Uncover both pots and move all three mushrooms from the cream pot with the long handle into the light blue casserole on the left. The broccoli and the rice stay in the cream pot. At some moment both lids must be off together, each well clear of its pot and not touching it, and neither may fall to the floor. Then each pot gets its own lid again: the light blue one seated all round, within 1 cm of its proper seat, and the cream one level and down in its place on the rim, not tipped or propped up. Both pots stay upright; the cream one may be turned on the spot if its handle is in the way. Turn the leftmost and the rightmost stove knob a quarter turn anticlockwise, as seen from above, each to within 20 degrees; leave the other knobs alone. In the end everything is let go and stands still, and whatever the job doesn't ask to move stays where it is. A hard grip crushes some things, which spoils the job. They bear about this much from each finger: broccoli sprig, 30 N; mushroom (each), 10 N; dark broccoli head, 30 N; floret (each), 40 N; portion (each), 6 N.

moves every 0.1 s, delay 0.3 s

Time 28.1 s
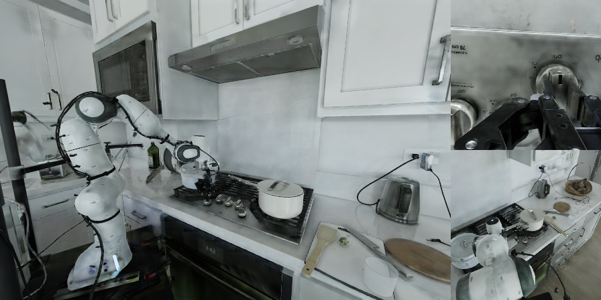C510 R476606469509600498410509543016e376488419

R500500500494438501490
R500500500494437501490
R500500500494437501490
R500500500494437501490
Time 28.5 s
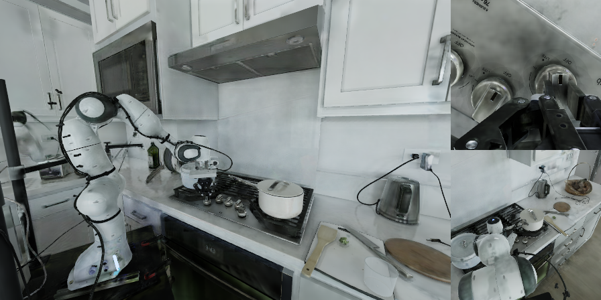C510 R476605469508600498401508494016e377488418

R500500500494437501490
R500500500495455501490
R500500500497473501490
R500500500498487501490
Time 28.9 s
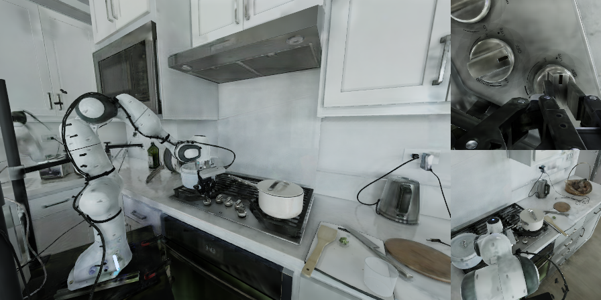C510 R476605469509600499423506436016e378488417

R500501500498493501490
R500501500498495501490
R500501500498496501490
R500501500
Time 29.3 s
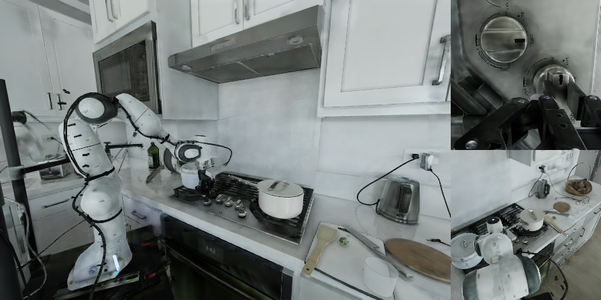C510 R476605469509600499444504417016e378488416

R500501500
R500501500
R500501500
R500501500
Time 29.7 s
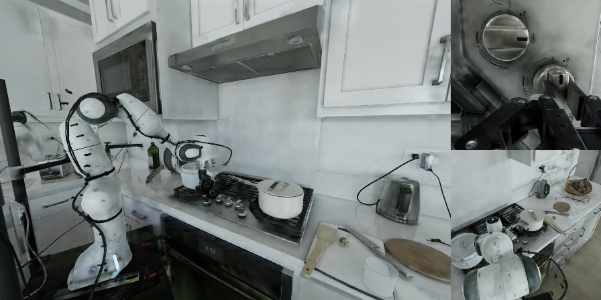C510 R476605469508600498447502415016e379488416

R500501500
R500497500501501500540
R500493500501501500540
R500476500501501500540
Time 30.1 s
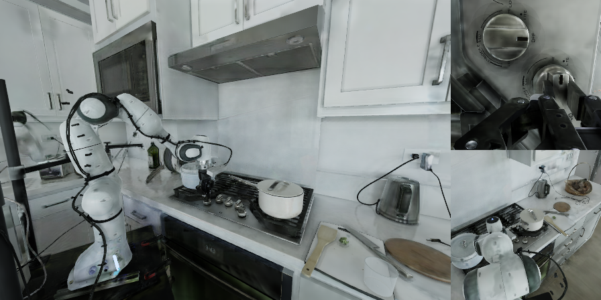C510 R476605469508600497447502415016e379488416

R500458502501500499540
R500443503502500498540
R499434504502500497540
R497427504507503503537
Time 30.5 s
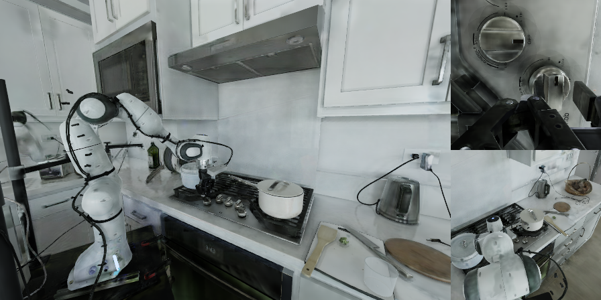C510 R476603468506600496447500415037e378488415

R496423504511506509528
R497421505515508514520
R500420508517509517511
R498425522519509519500
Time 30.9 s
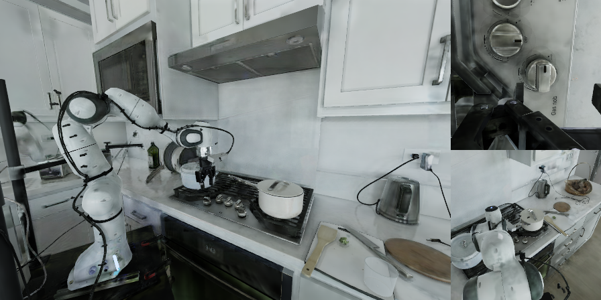C510 R476582467503600497445499417076e373488412

R496429536520510521500
R492448557516508517500
R490464572512507513500
R486483584508506509500
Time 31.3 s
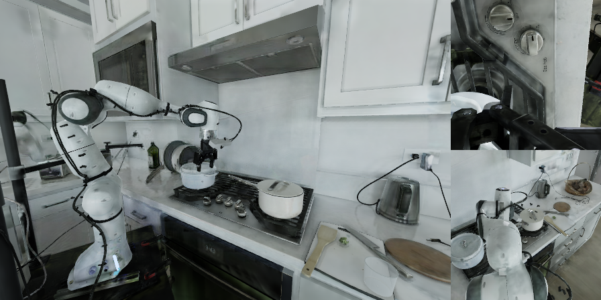C510 R474558467485598514437501423087e375488411

R482494588506506508500
R479500588505506507500
R481502587506507506500
R483503586506507505500
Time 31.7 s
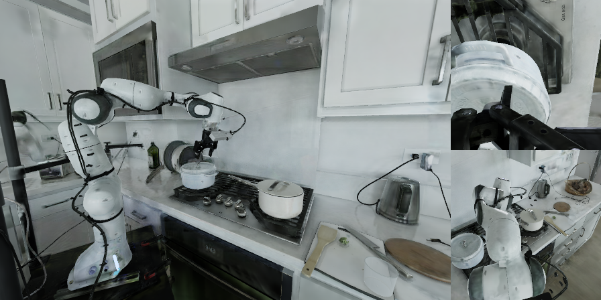C510 R470550483475594523433501425087e380488413

R483503586507507505500
R490501564506507503500
R497499542505506502500
R502497524504505501500
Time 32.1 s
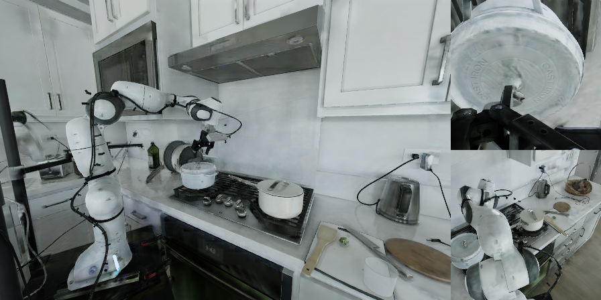C510 R461552508469591526431498427087e385488419

R504495516504505500500
R503494515504505500500
R503495514504505500500
R502497512503504500500
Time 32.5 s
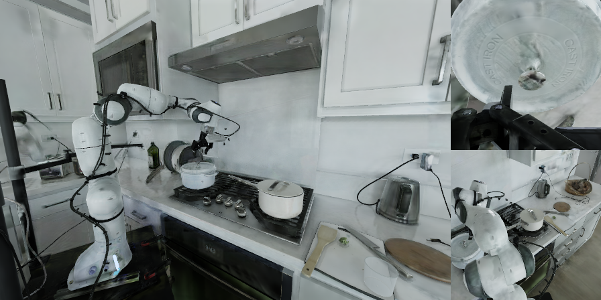C510 R460553515468591527431497428087e388489421

R501499508
R500500505
hold
hold
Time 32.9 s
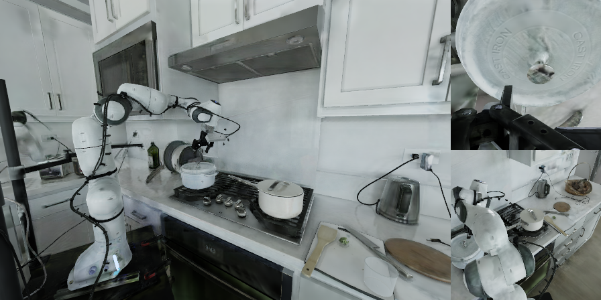C510 R461551518469590531428499431087e388489421

hold
hold
hold
hold
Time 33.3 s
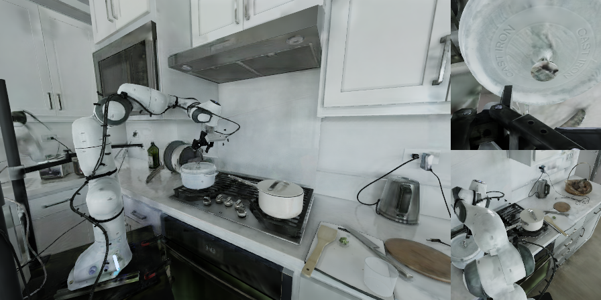C510 R461551519469590531427499431087e388489422

hold
R496512504500499500473
R492523509500499500473
R489533513500499500475
R486539515500499500485
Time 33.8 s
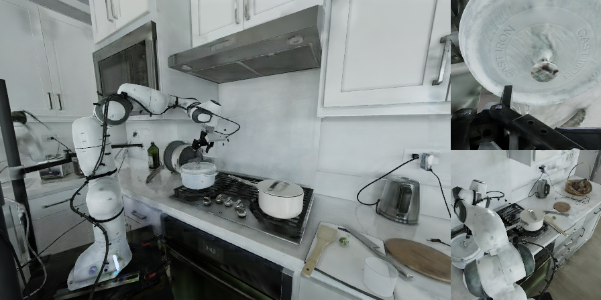C510 R461552519470590531427499431085e388489422

R486537514500499500494
R487533512
R488527509
R490523506
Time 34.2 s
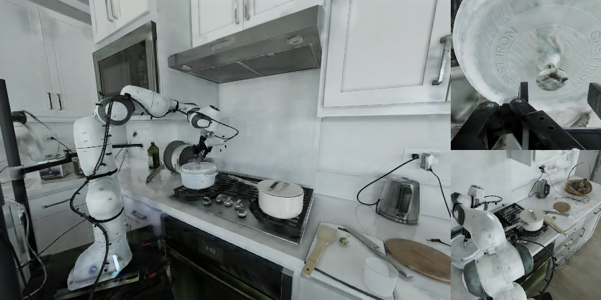C510 R458562523469590531427499431060e389489423

R492515503
R494508501
R496503500
R497501499
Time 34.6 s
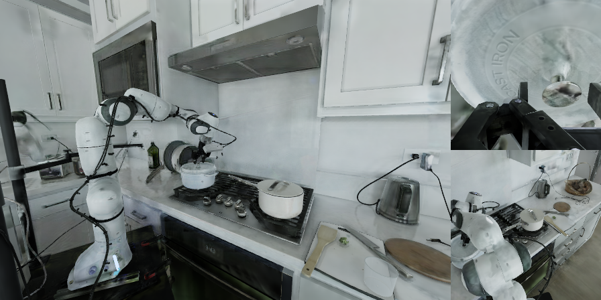C510 R456569526469590531427498432060e390489424

R497501499
R498500498
R498500497
R499499497
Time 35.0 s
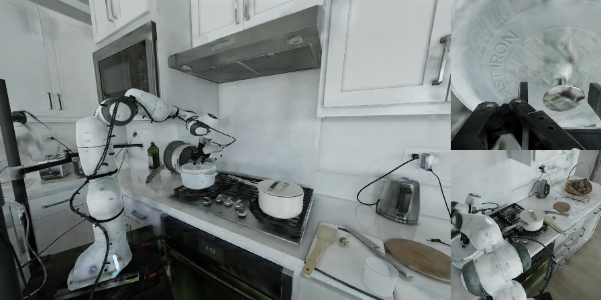C510 R455570527469590531427499431060e390489425

R499498497
R499498498
hold
hold
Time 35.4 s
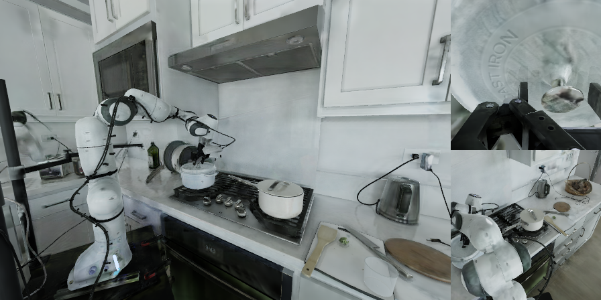C510 R455570526469590531428499431060e389489424

hold
hold
hold
R501501501500500500460
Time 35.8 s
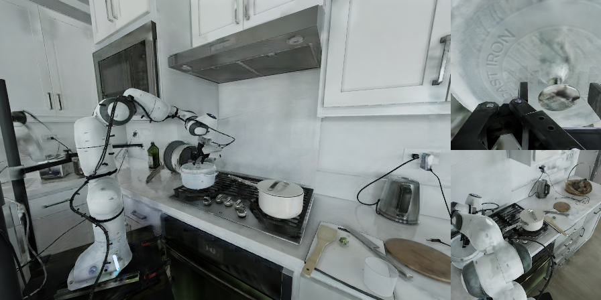C510 R454570526469590531428499431060e389489424

R501500501500500500460
R501500501500500500460
R501500501500500500460
R500501501500500500460
R499501500500500500463
